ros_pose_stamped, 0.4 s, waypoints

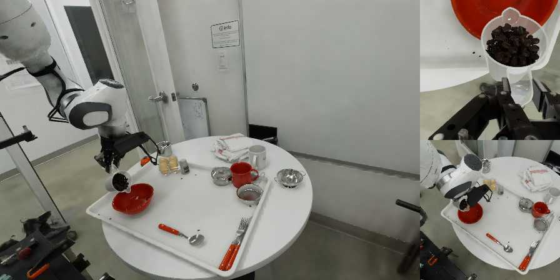R 457 215 189, -10 38 -92, -99 -11 7, 26. Camera 136 -516 578, 72 54 -43, 54 -83 -14
pose: {position: {x: 0.4570, y: 0.2152, z: 0.1890}, orientation: {x: -0.725, y: 0.658, z: 0.170, w: 0.108}}
gripper: {position: 0.0259}

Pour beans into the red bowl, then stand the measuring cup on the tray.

pose: {position: {x: 0.4619, y: 0.1763, z: 0.1775}, orientation: {x: -0.683, y: 0.615, z: 0.308, w: 0.245}}
gripper: {position: 0.0002}
